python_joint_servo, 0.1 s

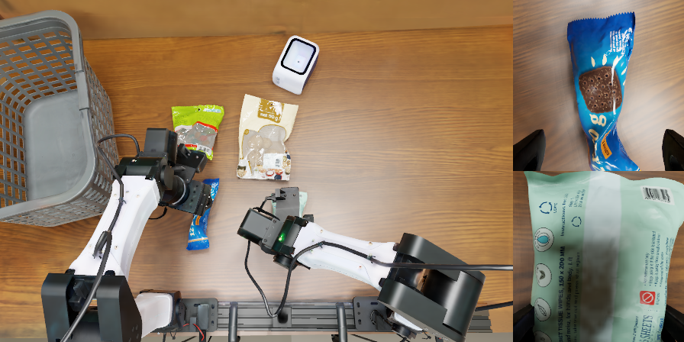R joints 62 100 51 -36 20 60, 197 -13 22, 37 -6 -93, 3 -100 7, 70. L joints -3 83 52 -54 11 13, 248 203 84, 7 -20 -98, -29 -94 17, 73. Camera 33 34 904, 33 3 -95, -1 -100 -3
right.servo_j([1.081, 1.743, 0.894, -0.629, 0.349, 1.041])
right.gripper.move(0.070)
left.servo_j([-0.049, 1.455, 0.914, -0.948, 0.184, 0.226])
left.gripper.move(0.073)

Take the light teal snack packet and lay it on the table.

right.servo_j([1.085, 1.749, 0.878, -0.626, 0.367, 1.064])
right.gripper.move(0.068)
left.gripper.move(0.072)
